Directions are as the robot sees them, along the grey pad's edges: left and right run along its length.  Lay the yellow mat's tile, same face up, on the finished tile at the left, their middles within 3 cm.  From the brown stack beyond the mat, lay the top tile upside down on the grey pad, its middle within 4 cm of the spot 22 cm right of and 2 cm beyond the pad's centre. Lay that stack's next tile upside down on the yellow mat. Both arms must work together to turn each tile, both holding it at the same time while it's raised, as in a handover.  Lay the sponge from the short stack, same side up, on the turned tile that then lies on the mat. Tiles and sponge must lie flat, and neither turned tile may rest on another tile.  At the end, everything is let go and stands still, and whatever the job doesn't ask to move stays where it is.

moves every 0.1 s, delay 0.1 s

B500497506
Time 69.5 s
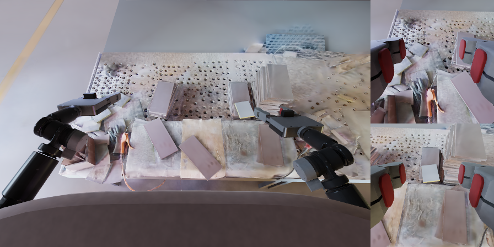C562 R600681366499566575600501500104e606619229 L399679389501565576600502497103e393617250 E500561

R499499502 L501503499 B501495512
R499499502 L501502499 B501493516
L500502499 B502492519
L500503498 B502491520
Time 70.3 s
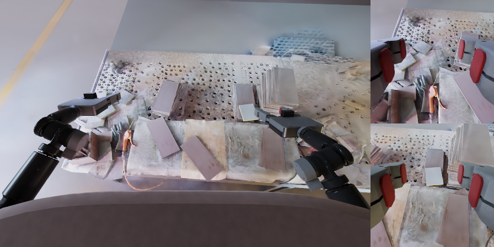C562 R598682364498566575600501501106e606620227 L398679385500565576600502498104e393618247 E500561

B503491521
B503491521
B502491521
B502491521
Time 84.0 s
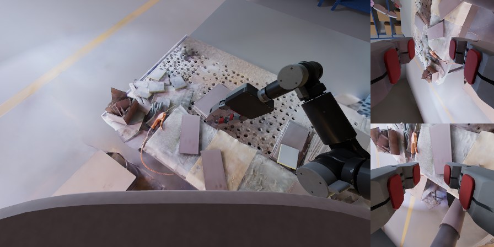C562 R533681349452586514583550476049e593603276 L465671243526553581483585450071e388586168 E500561

R500518500500500500505e499518500 L500518500e501518500
R500518500500500500506e499518500 L500518500e501518500
R501518501e500518500 L500518500e501518500
R500517501e500518500 L500518500e501518500
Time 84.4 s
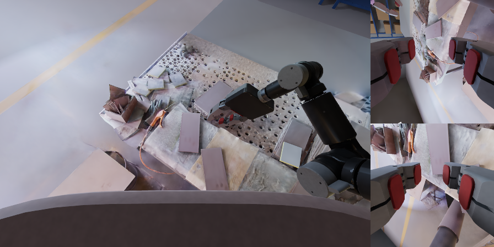C562 R535678354452587513583550476047e594600281 L466668248526553581483585450069e389583173 E500561

R500517500500501500508e500518500 L500518500e501518500
R500517500e500518499 L500518500e501518500
R500518500e500518500 L500517500e501518500
R500518500500500500505e500518500 L500518500e501519500
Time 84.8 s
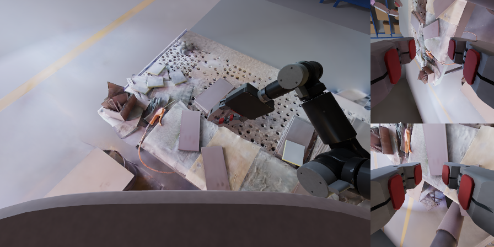C562 R532680347452587513583550476048e592601275 L464669241526553581484585450070e387584166 E500561

R501518500500500500505e500518500 L500518500e501519500
R501518500e500518500 L500517500e501518500
R500517500e500518500 L500517500e501518500
R500517500500500500507e500518500 L500518500e501518500
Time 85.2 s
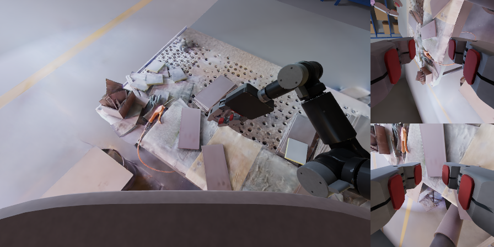C561 R537682348452587513583550475050e596603275 L468671243527553580483585450071e390586168 E500561

R501518500e499518500 L500518500e501518500
R500518500e499518500 L500518500e501518500
R500517500500501500505e500518500 L500518500e501518500
R500517500500501500505e500518500 L500518500e501518500
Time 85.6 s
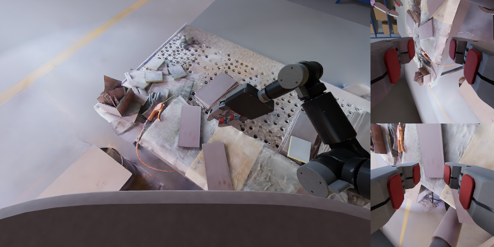C562 R533686346451586513583550476053e593607274 L465675241526553581484585450071e388590165 E500561

R500518500e500518500 L500517500e501519500
R500518501e500518501 L500517500e501519500
R501518500500500500507e500518501 L500518500e501518500
R500517500e499518500 L500518499e501518500
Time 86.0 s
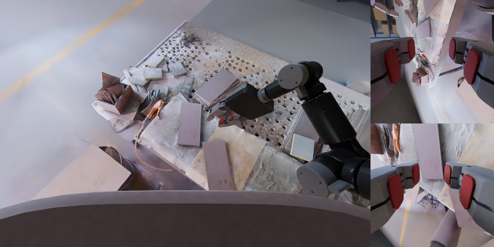C562 R533683350452587513583550476053e593604277 L465672244526553581483585450070e388587169 E500561

R500517500e499518500 L500518500e501518500
R500518500500501500505e500518500 L500518500e501519500
R500518500500500500506e500518500 L500518500e501518500
R501517501e500517501 L500517500e501518500
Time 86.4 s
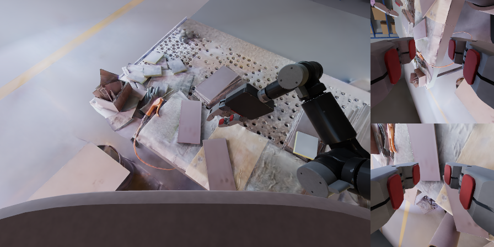C562 R535683346452587513583550476049e595604274 L467672241526553581483585450070e390587166 E500561

R500517501e500518500 L500518500e501518500
R500517500500501499508e500518499 L500518500e501518500
R500518500e500518499 L500518500e501519501
R500518500e500518499 L500517500e501518500
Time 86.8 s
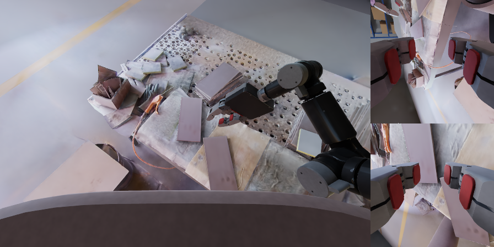C562 R531681350452587512584550477049e592602278 L464670243525553581484585450070e388585167 E500561

R501518500e500518499 L500517500e501518500
R501511500500500500505e500512499 L500512500e501512500
R500505500e500506499 L500506500e501506500
R500503500e500505499 L500503500e501504500
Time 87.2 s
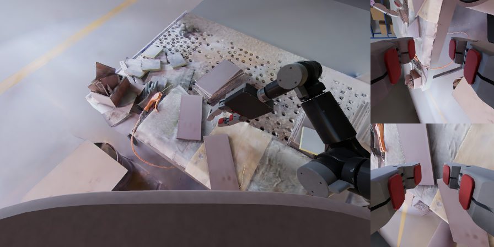C563 R531680349452587512584550477046e592601277 L464669242525553581484585450071e388584166 E500561

R500503500500500500508e500506499 L500503500e501504499
R500502500e499506499 L500503500e501504499
R500503501e500505498 L500504500e501504500
R501503501500501500505e500504498 L501502500e501503500
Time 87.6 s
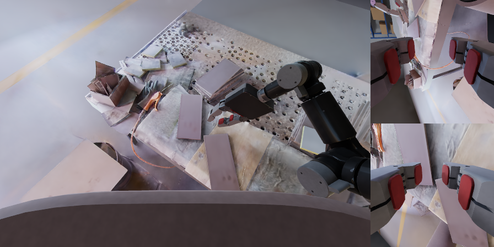C563 R531680349452587512584549477048e592601277 L464669242525553581484585450071e388584166 E500561

R501503500e500505498 L500503500e501503500
R500502499e500505499 L500503500e501504500
R500502500e500506499 L500502500e500504499
R500503500500500500507e500506500 L500502500e500504499
